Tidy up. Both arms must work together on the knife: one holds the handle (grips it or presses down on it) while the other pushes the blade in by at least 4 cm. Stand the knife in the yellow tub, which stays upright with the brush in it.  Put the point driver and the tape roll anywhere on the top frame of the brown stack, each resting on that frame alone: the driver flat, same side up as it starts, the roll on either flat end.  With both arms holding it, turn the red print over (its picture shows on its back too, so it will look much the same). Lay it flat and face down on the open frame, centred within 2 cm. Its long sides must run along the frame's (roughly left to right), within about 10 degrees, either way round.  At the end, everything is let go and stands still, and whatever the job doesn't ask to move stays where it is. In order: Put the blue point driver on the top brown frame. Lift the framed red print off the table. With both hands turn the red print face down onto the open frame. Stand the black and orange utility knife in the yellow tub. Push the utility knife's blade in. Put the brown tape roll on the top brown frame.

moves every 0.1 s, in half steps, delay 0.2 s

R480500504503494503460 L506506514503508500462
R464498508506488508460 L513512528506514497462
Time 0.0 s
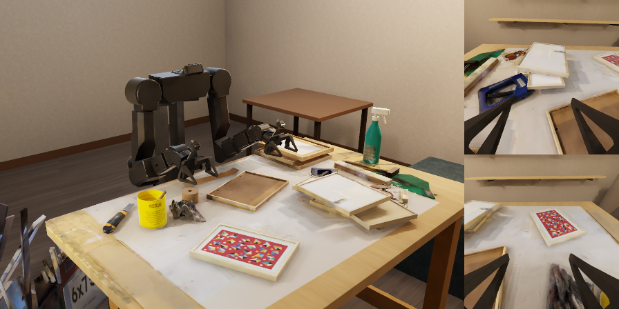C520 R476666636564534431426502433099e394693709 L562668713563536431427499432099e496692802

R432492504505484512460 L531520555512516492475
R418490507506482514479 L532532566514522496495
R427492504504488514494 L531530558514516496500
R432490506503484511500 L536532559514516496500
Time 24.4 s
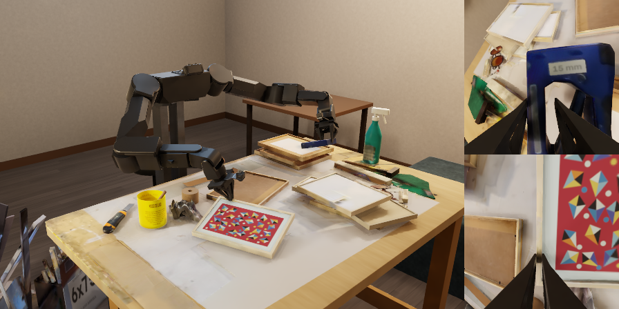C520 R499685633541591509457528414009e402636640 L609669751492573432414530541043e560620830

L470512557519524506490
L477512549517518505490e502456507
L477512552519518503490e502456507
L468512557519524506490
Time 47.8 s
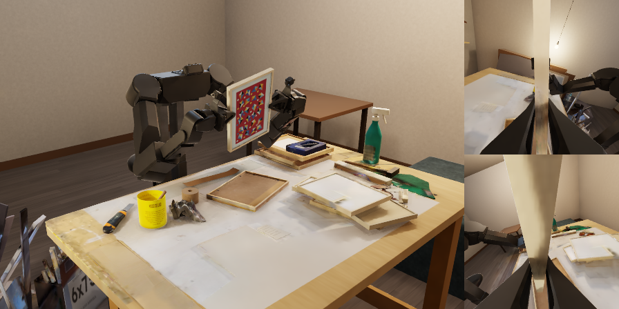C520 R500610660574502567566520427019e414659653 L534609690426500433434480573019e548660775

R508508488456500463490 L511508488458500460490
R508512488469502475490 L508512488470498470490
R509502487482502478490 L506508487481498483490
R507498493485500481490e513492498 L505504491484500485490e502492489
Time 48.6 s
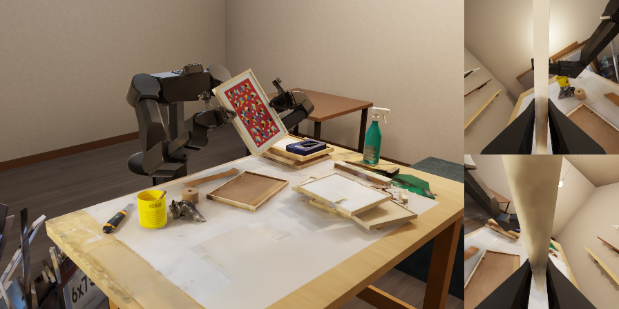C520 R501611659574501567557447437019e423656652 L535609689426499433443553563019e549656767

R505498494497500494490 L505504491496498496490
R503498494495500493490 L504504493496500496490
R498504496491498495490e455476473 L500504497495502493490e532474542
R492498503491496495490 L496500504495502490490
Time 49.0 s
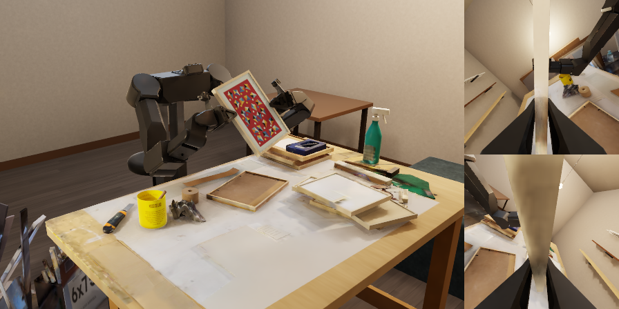C520 R503611658575500566553442439019e422655652 L536610689427498432444559558019e549655767

R493496502490500493490 L496500502495500490490
R494500500491500495490 L497502500494500492490
R493498502491500495490 L497502500494500492490
R492496500490500493490 L496498502494500492490
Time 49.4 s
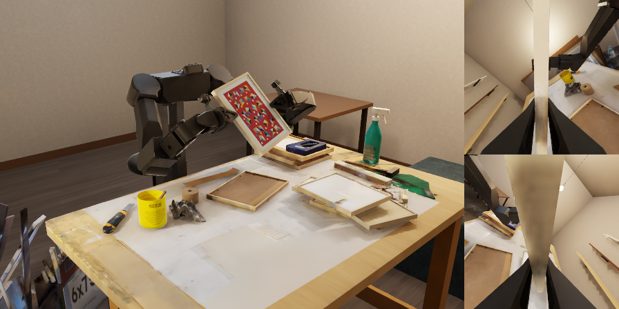C520 R503611658575500566551436442019e418652649 L536610689426498433448564556019e553652772

R493496502488500492490 L497500500492498490490
R493494502487500491490 L497498500489500488490
R492494500487500488490 L496500502488500486490e505496510
R492492503484500485490e471488487 L493496502485500487490e512490522
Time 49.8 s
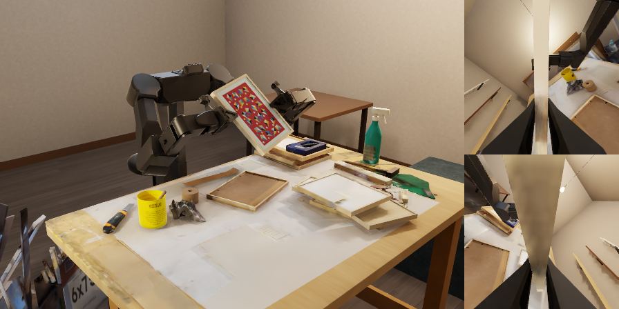C520 R503611658575500566548431446019e416652648 L536610688426499433451570553019e553652773

R493492505484498482490e449474479 L497498503482500484490
R490510508474498484490 L496508502482500478490
R489510503469500483490 L494512500480500474490
R492512506462500477490 L497512503470500468490e524470557
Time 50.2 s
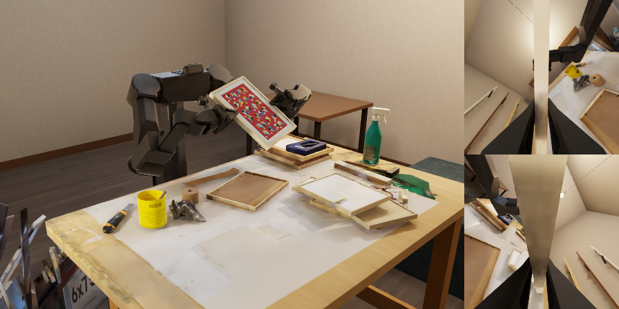C520 R503609657575497566537419454019e412650647 L536608688426497433459581542019e555650777

R495514506456500471490e450478487 L500514503464498462490e521476554
R493520507456500471490 L500520503465498461490
R492522503457500470490 L496518502464500462490
R493522502469500480490 L499516501476500473490
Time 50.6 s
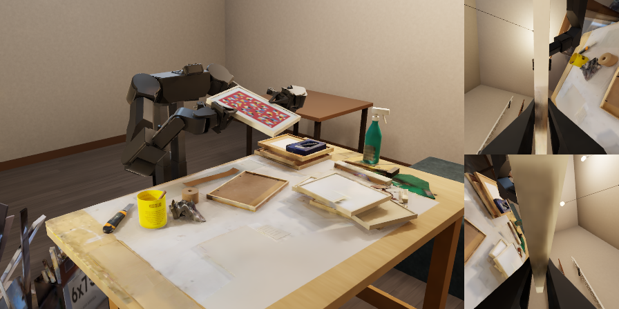C520 R503607658575498566515403479019e405646644 L536607688426498433481597518019e559645784

R494528503482500490490 L499520501486500485490
R496524502491502498540 L500516500494500492490
R494522500499502504540 L500516500
R494520497500500506537 L500514500
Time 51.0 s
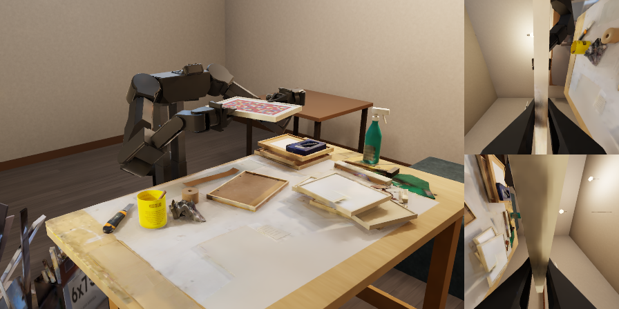C520 R503607658574498567498400500022e402645644 L535608689426499433499600499018e559646787

R495520490502502504517 L504508501
R497520489503502506505 L504504501
R495520488503504506500 L504504501
R497518489502504504500 L504504501
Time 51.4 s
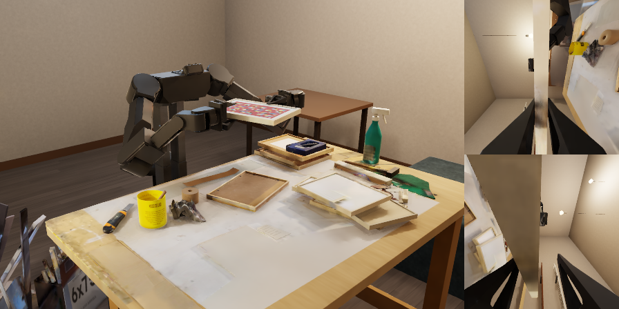C520 R503607659574499567497400501060e402646644 L535610688425500434499600500019e559646787

R495512493 L503504500
R498504496 L503502500
L504502501
hold
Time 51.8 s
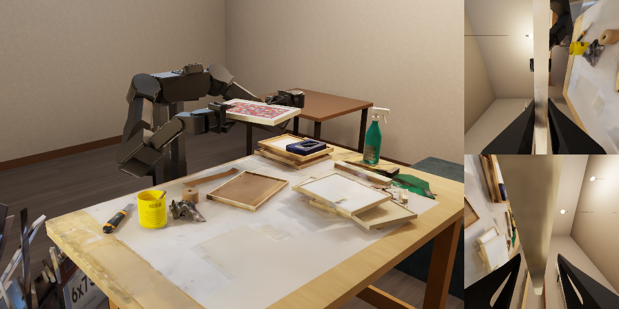C520 R502609659575500567499400501060e401646644 L535610688425499434499600500019e559646787

hold
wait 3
R482502484507500507500
R464502468513500512500
R449496449516502515500
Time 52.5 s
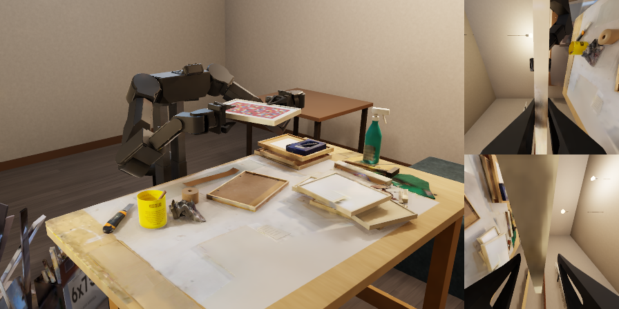C520 R502610658574500567500400500060e400646644 L535610688425500434500600500019e559646787

R444492439519506515500
R449490443518506513500
R452490452522512514500
R455492457526518518500
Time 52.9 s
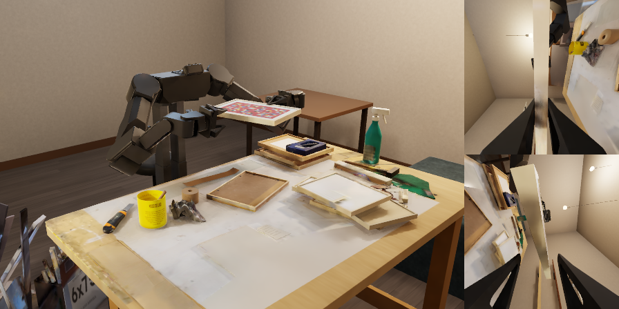C520 R492611650575502567512401489060e392643643 L535610688425500434500600500019e559646787

R457494467523522516500 L497516516501490499490
R462492477522524514500 L493532534503482497490
R467492486519520512500 L486544560503482497490
R471488493515516508500 L479536565501480496490
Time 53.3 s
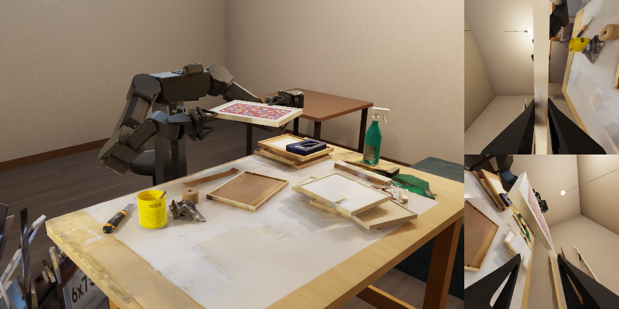C520 R485612643582502558523407470060e385642644 L536611688428500430500600500019e559646788

R474488493513514506500e478502507 L479526559500482494490
R477488493513514506500e471494506 L476524559498484493490
R474498487512516514500 L476530559498480493490
R475498489513514512500 L478530558500482494490
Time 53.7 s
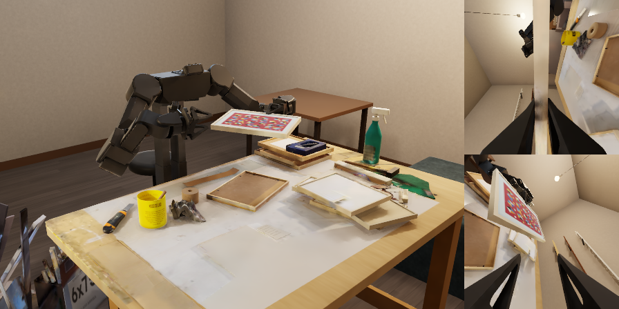C520 R479611640589502545527416452060e380646647 L535623699442505419501600506019e553654807

R475494486515516511500 L475534558500482494490
R474496482516518512500e439460505 L475534555500478494490
R475500480515516511500e438454503 L474528549500482494490
R471514485515516519500 L465536533498478496490
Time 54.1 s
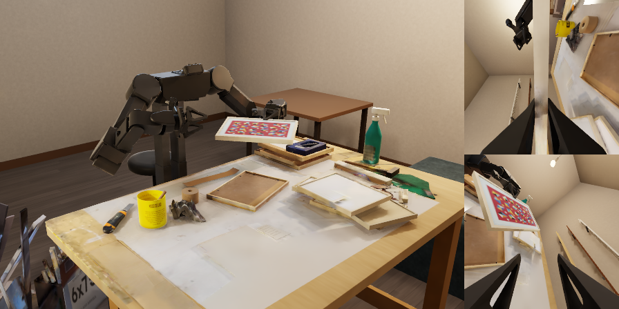C520 R475611639593506536528425441060e374643649 L533632710457508410502600508019e545658822

R474508490521518519500 L461540519496468496490e439532544
R467510486521522522500 L449542505497468500490e436544523
R466506490521522522500 L437546495500472503490
R467508495521520522500 L437536483497472506490
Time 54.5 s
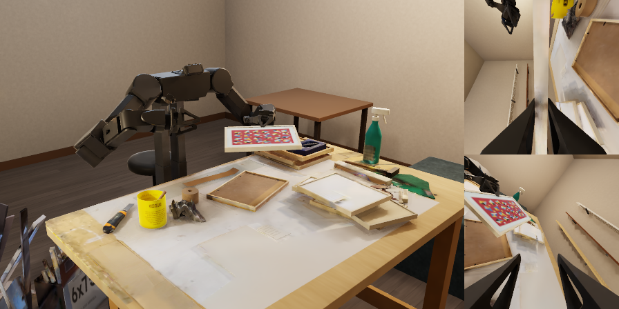C520 R469611633597512523526438426060e361633650 L531643715480512403502599511019e534664832

R469508496519518520500 L435536485497470506490
R467506495521518522500 L438536485499470504490
R470506494521518522500 L435538485499472507490e426552474
R470506494519520520500 L437534483497470506490e423548471
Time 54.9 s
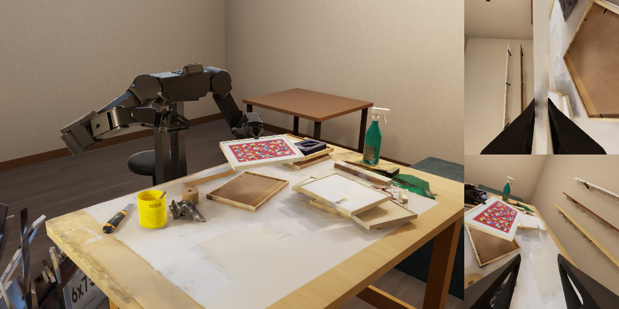C520 R461612630597524509519456412060e350621654 L525656713507515401497599515019e520675831

R469508496521520519500 L440536483497470506490
R467514497521520522500 L439536481496470507490
R468514493521520519500 L444544479500470508490
R470516494521520519500 L451554480503468508490
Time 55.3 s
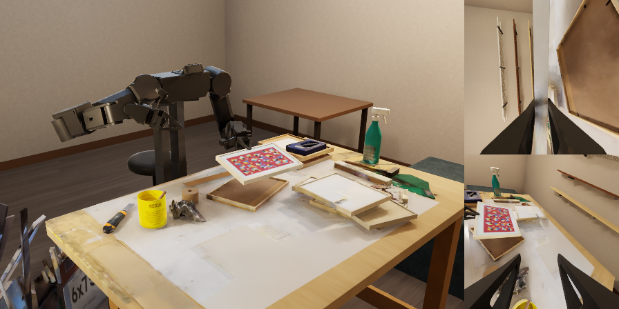C520 R454614626593537498508474404060e342610658 L517666710533517407492598515019e504684826

R468522493522522520500 L451552480500466508490
R470524494519520517500 L457542482500474508490
R467528495518522519500 L464534483502482507490
R467532492521524519500 L481510491500492503490
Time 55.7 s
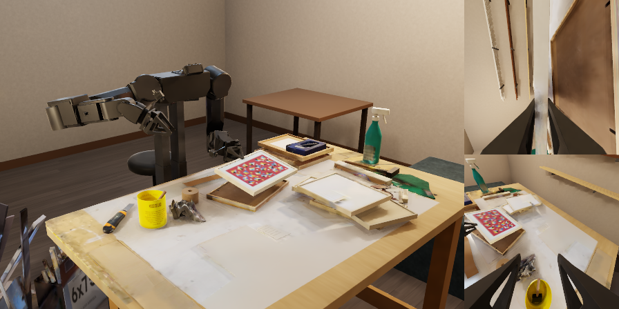C520 R447617622586550489493490401060e338600662 L510676708555520419485598514019e486690819

R467532495521522519500 L490496493
R470538492519522517500 L493486496
R470540492518524519500 L494486497
R467544492519526517500 L493486496
